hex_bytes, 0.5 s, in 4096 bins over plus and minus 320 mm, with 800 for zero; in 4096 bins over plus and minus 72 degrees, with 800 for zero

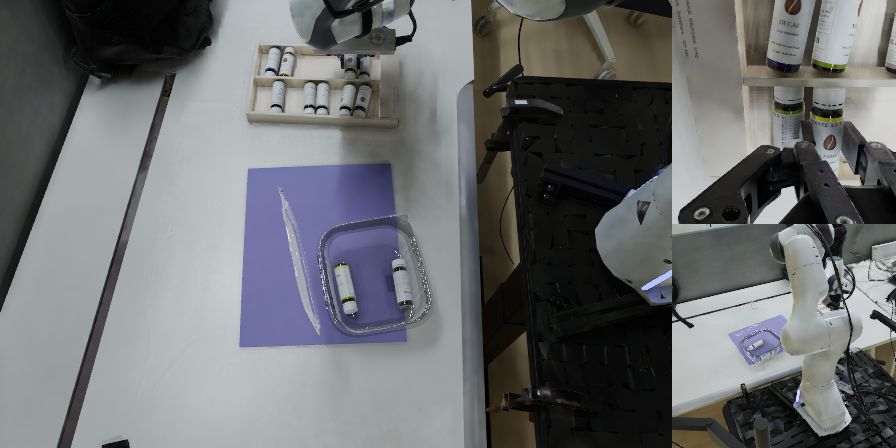R 26 808 771, 3 99 12, -100 2 5, 22. Camera 842, 0 89 46, 100 0 0

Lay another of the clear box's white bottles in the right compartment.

8048017FE8017F77FDFFF
